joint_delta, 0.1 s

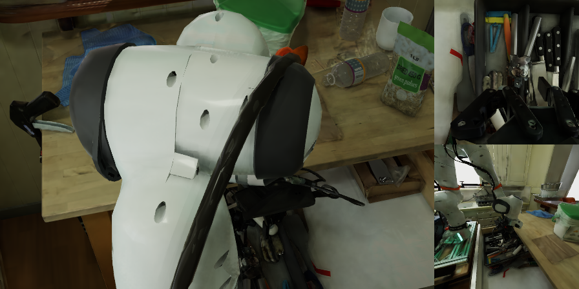R joints -6 10 -19 -147 0 144 -29, 351 -181 -45, -22 3 -98, -7 100 5, 44. Camera -190 2 860, 66 -13 -74, -19 -98 0

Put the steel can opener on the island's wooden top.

R501535524526532487453499
